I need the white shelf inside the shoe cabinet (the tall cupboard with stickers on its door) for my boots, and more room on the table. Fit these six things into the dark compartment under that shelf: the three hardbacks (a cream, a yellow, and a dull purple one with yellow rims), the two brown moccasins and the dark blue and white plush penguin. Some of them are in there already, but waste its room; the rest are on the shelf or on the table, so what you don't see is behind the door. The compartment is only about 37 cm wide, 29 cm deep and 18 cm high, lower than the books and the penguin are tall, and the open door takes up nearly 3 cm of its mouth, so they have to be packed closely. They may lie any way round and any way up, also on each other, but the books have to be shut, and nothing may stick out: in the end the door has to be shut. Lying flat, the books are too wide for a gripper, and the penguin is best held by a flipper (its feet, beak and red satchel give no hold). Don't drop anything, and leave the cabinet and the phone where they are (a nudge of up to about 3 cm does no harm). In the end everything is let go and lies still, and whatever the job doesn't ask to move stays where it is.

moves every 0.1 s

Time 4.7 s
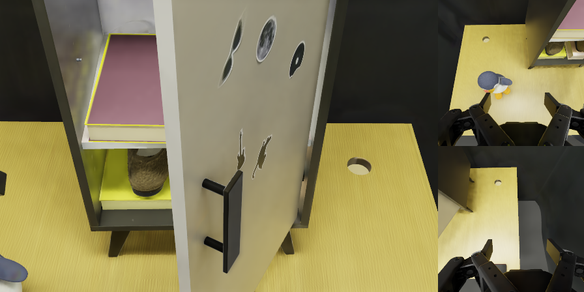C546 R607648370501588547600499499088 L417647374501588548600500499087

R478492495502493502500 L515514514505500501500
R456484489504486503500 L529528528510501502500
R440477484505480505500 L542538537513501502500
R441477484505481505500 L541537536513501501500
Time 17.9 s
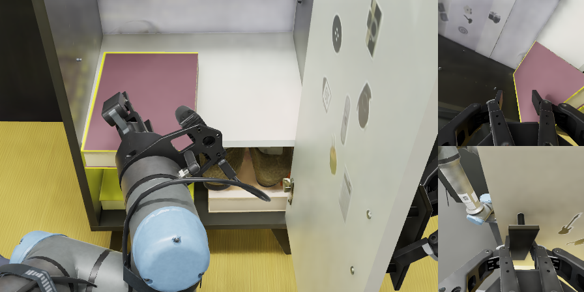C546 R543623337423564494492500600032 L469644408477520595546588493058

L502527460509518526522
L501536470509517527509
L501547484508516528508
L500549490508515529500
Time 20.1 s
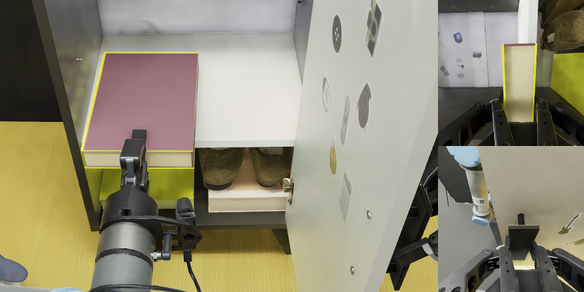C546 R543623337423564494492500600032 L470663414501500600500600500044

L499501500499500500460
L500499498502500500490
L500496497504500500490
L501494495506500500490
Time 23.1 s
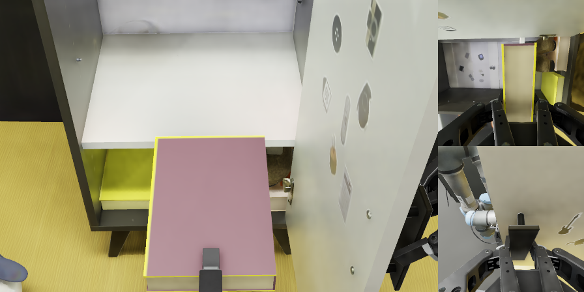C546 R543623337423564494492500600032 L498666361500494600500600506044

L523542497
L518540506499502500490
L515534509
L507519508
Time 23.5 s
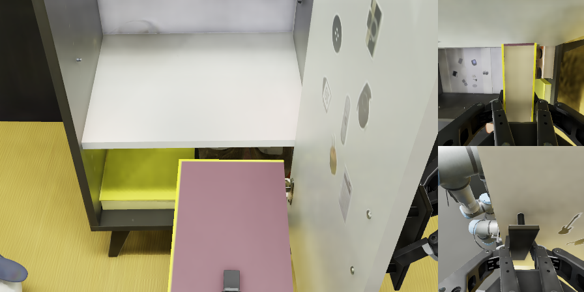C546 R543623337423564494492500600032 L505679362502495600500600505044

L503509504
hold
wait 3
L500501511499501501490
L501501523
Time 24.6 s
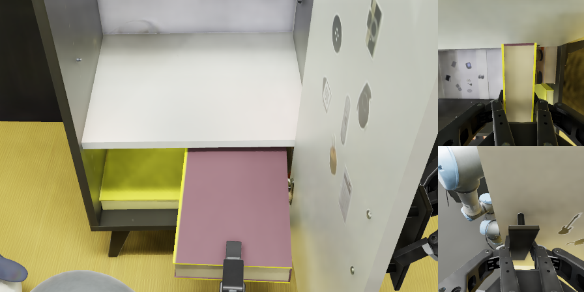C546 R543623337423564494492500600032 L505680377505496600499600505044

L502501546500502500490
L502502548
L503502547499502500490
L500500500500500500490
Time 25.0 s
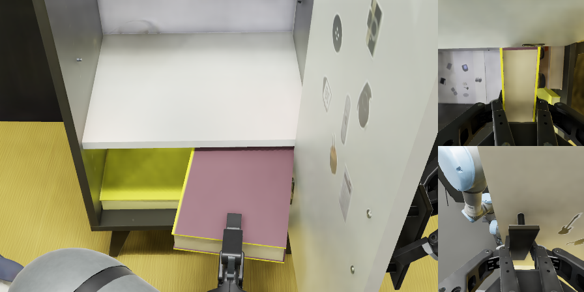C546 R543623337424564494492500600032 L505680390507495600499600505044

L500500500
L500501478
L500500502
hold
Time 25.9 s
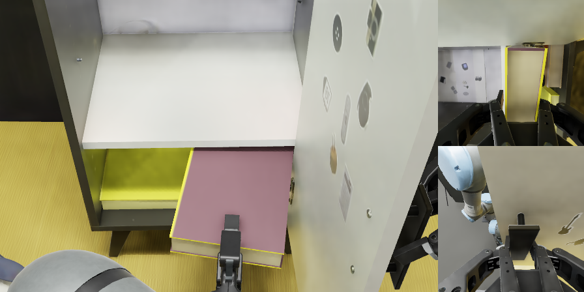C546 R543623337424564494492500600032 L505680386505496600500600504055

L497496492500497499513
L496495494500497499500
L497494495500497499500
L499496497
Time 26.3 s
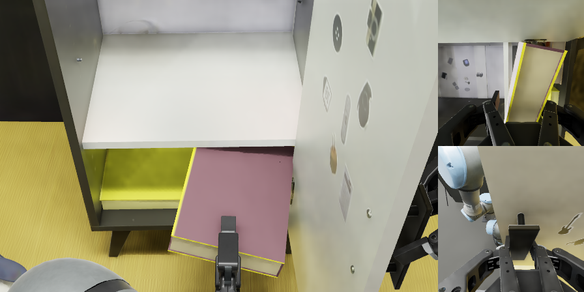C546 R543623337424564494492500600032 L503679384502496600501600504062

L500498499
hold
hold
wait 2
L500501500500500500460
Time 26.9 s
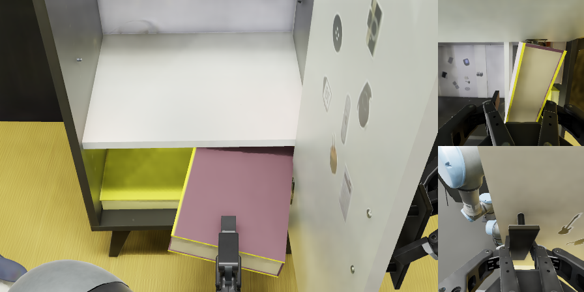C546 R543623337424564494492500600032 L503678384501496600501600504062

L500502500500500500460
L500502500500500500460
L500501500500500500460
L500501500500500500460
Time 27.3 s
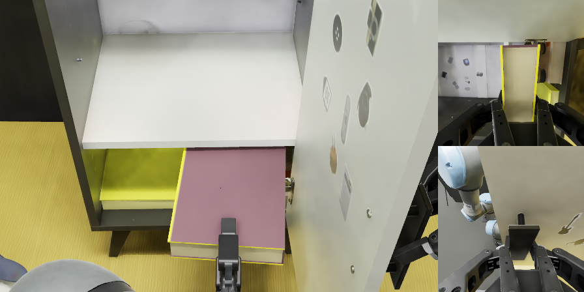C546 R543623337424564494492500600032 L503679384501496600501600504044

L500501500500500500460
L500501500500500500460
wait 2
L500498501501500500490
L500497503502500500490
L500497503
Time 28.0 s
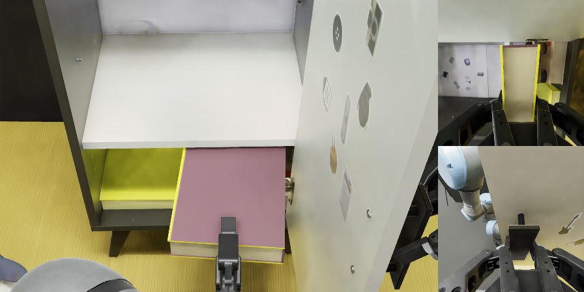C546 R543623337424564494492500600032 L503678384501494600501600506044

L500499502
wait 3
L500499502
L500499503
L500499503
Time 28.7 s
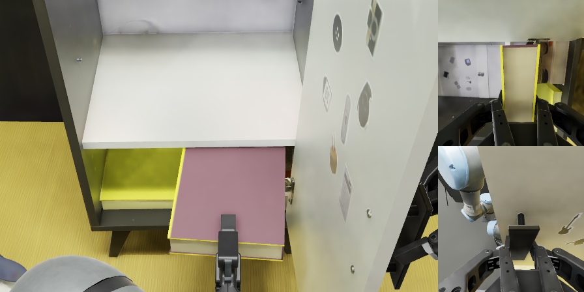C546 R543623337424564494492500600032 L503678385501494600501600506044

L501500502
L501500503
L500500503
L500500503
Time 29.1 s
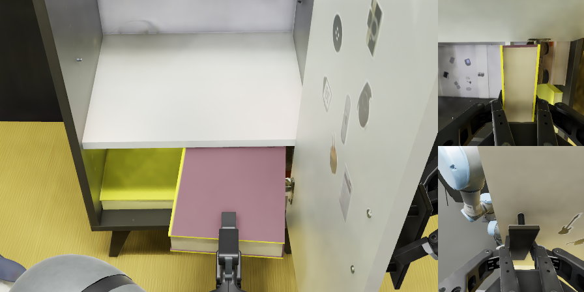C546 R543623337424564494492500600032 L503678386501494600501600506044

L500500503
L500500503
L500500503
L501500503
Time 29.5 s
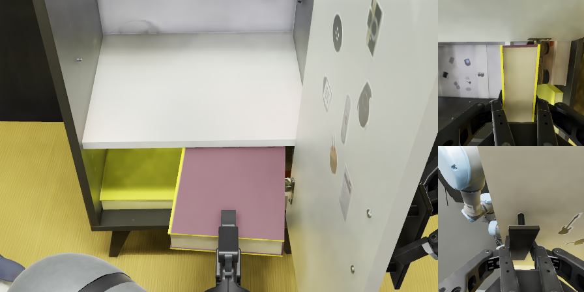C546 R543623337424564494492500600032 L503678387501494600501600506044

L501501503
L500501503
L500500503
L500499503
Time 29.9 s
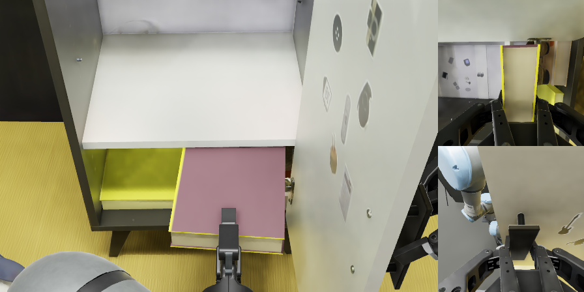C546 R543623337424564494492500600032 L504678388501494600501600506044

L500500503
L500500503
L500500503
L501500503
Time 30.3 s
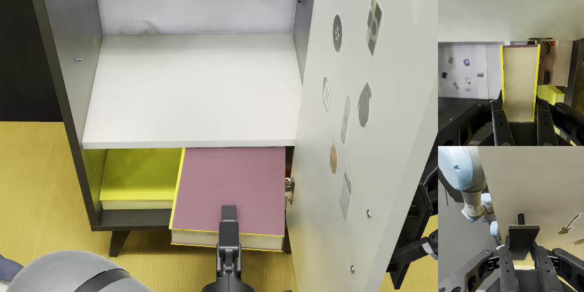C546 R543623337424564494492500600032 L503678389501494600501600506044

L500500503
L501500503
L500500503
L501500503
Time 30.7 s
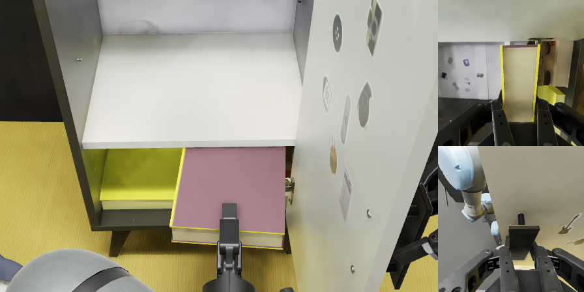C546 R543623337424564494492500600032 L504678390501494600501600506044

L500500503
L500500503
L500500503
L500500503501500500490
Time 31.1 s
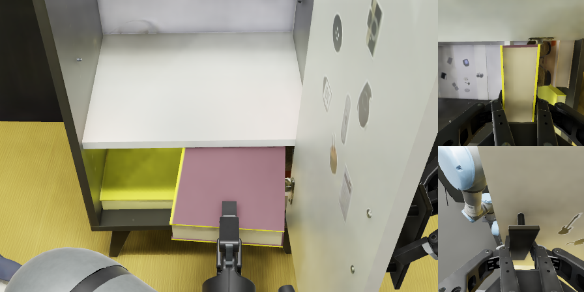C546 R543623337424564494492500600032 L504678391501494600501600506044

L501500503
L500500502
L500499502
L500500503
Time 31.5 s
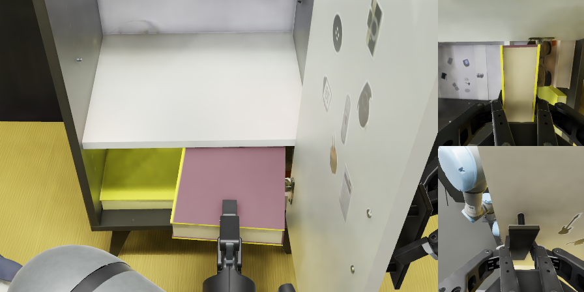C546 R543623337424564494492500600032 L504678392501493600501600507044

L500500503
L500500503
L500500503
L500500503
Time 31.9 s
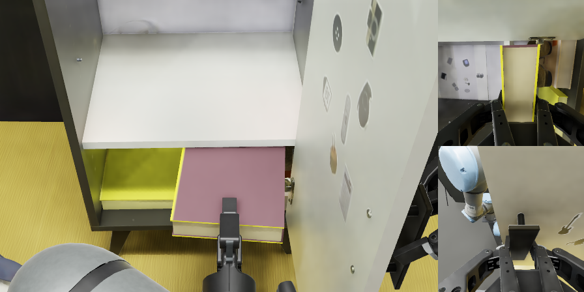C546 R543623337424564494492500600032 L504678393501493600501600507045

L501500503
L501500503
L501500503
L500500503
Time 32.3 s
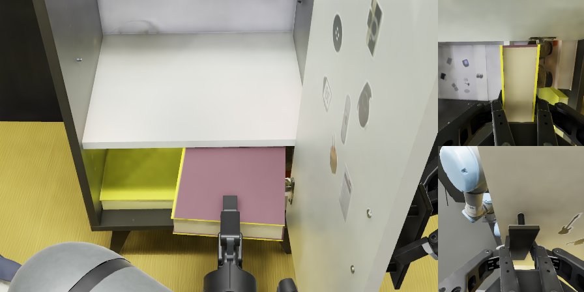C546 R543623337424564494492500600032 L504678394501493600501600507045

L500500503
L500500503
L500500503
L500500503
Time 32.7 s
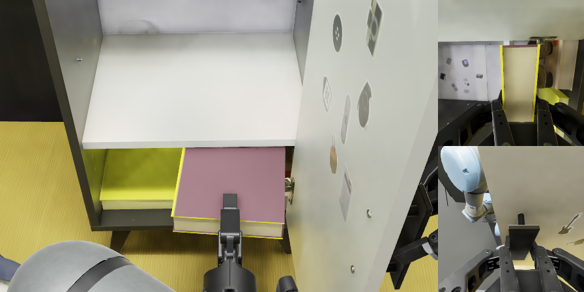C546 R543623337424564494492500600032 L504678395501493600501600507045

L500500503
L500500503
L500500503
L501500503
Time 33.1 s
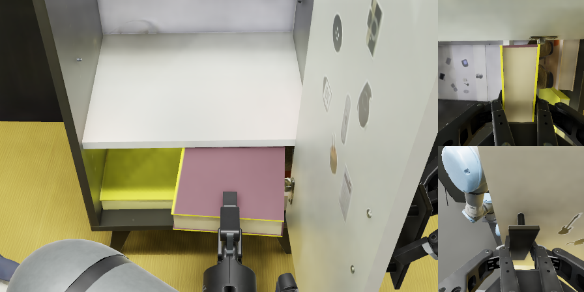C546 R543623337424564494492500600032 L504678396501493600501600507045

L501500503
L501500503
L500500503
L500500503
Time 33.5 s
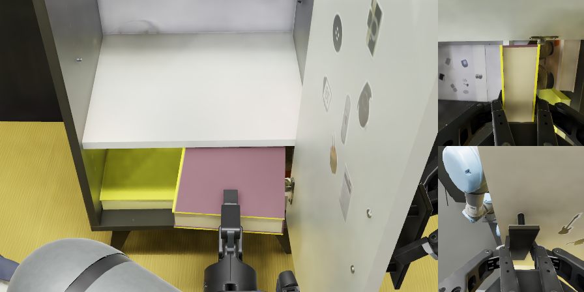C546 R543623337424564494492500600032 L504678397501493600501600507045

L500500503
L500500503
L500500503
L500500503
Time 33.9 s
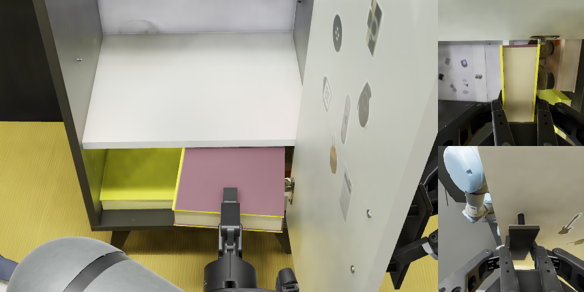C546 R543623337424564494492500600032 L504678398501493600501600507045

L501500503
L501500503
L500500503
L500500503
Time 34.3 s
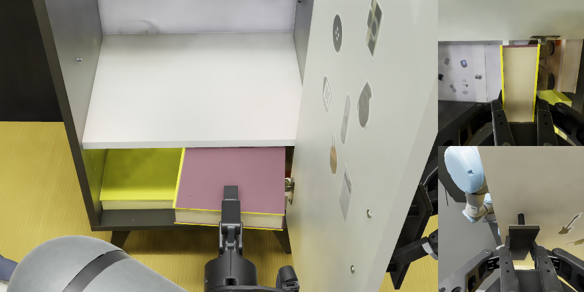C546 R543623337424564494492500600032 L504678399501493600501600507045

L500500503
L501500503
L500500503
L500500503
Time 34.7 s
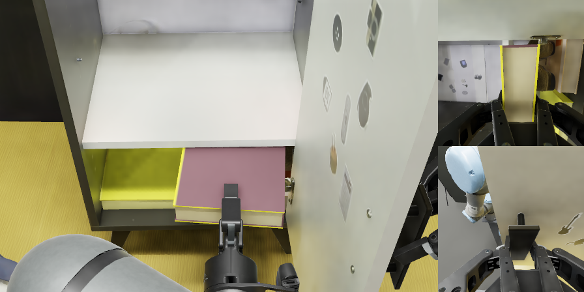C546 R543623337424564494492500600032 L504678400501493600501600507045

L500500503
L500500503
L500500503
L500500503
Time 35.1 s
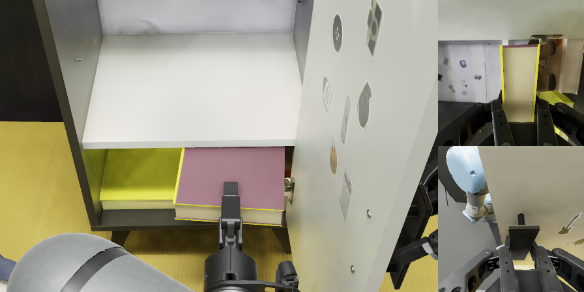C546 R543623337424564494492500600032 L504678401501493600501600507045

L501500503
L501500503
L500500503
L500500503
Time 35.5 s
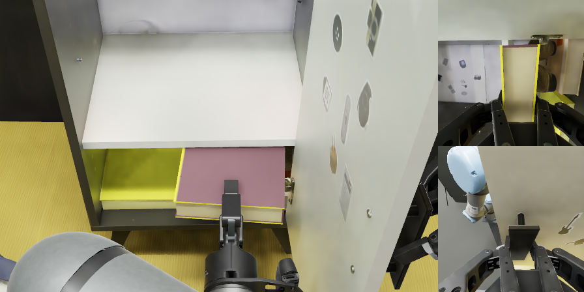C546 R543623337424564494492500600032 L504678402501493600501600507045

L500500503
L501500503
L500500503
L500500503
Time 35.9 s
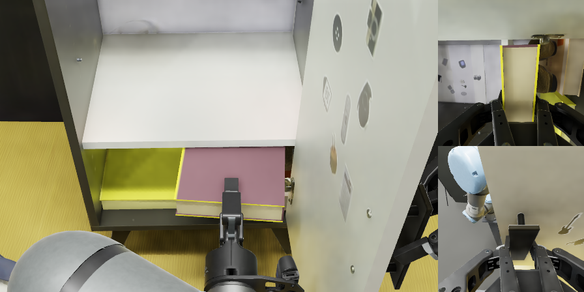C546 R543623337424564494492500600032 L505678403501493600501600507045

L500500503499500500490
L500500503
L500499503
L500498503
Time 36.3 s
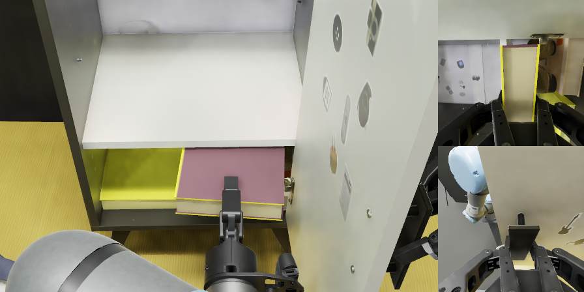C546 R543623337424564494492500600032 L505678404501494600500600506045

L501498503
L500499503
L500499503
L500500503
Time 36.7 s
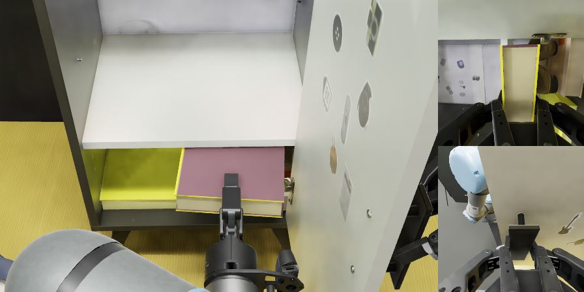C546 R543623337424564494492500600032 L505678405501494600501600506045

L501500503
L500500503
L500500503499500500490
L500501503
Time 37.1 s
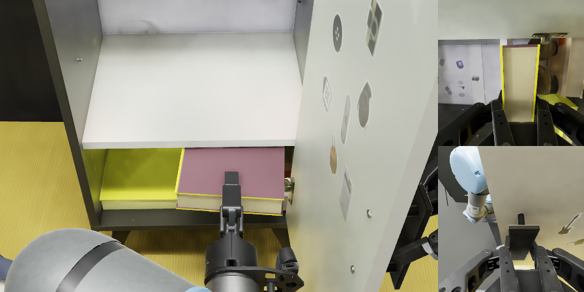C546 R543623337424564494492500600032 L505678406501494600500600506045

L500500503
L500498503
L500499503
L501499503
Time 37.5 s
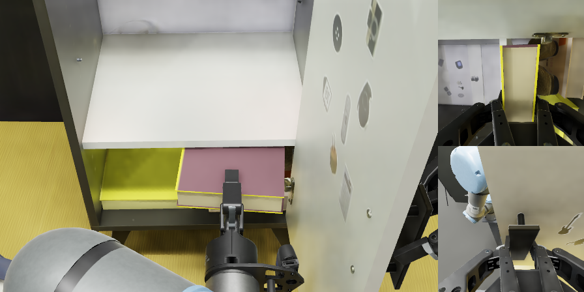C546 R543623337424564494492500600032 L505678407501495600501600505045

L500500503
L500500503
L500501503
L501500503499500500490
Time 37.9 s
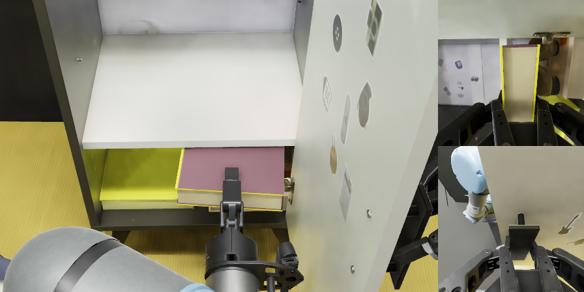C546 R543623337424564494492500600032 L505678408501495600501600505045

L501501503
L500500503
L500499502
L500499503
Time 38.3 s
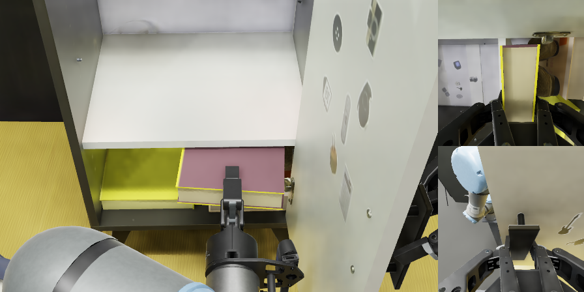C546 R543623337424564494492500600032 L505678409501495600500600505045

L500500503
L500500503
L500500503
L500500503
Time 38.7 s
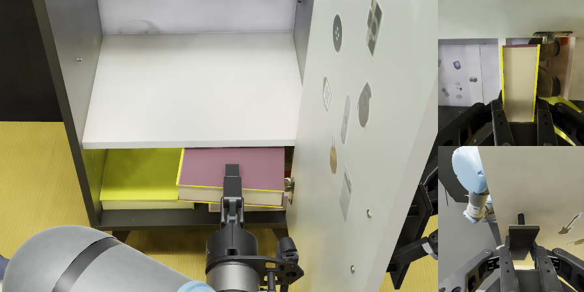C546 R543623337424564494492500600032 L505678410501495600500600505045

L500500503
L501501503499500500490
L501500503
L500500503
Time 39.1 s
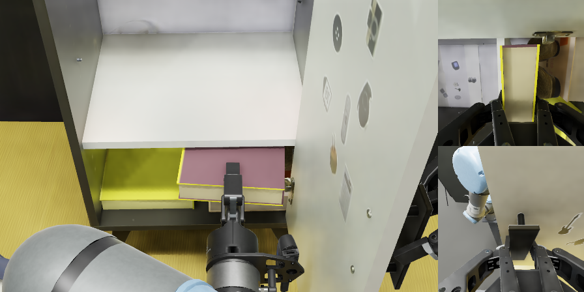C546 R543623337424564494492500600032 L505678411501496600500600504044

L500499503
L500499503
L500499503
L500500503499500500490
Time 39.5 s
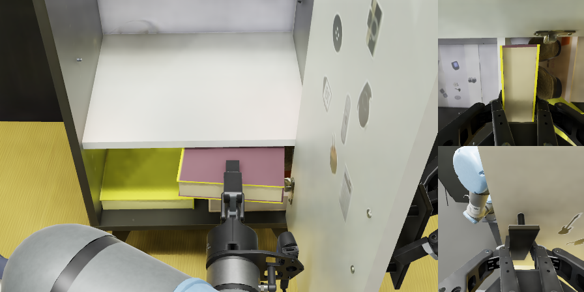C546 R543623337424564494492500600032 L505678412501496600500600504044

L500500503
L500500503
L500499503
L500499503
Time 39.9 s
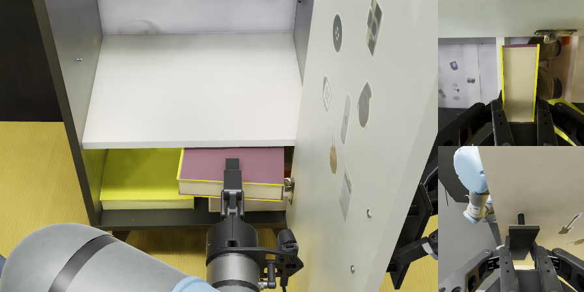C546 R543623337424564494492500600032 L505678413501497600500600503044

L501500503
L500501503499499500490
L500501503
L500500502
